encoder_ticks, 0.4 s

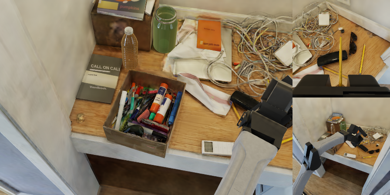R joints -19 136 132 -37 8 20, 578 -209 160, 65 -37 -66, -61 -77 -17, 5. Camera 165 6 816, 52 13 -84, 25 -97 0
1830,3600,3545,1626,2135,2278,5

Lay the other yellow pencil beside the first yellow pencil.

1740,3788,3683,1567,2138,2302,0
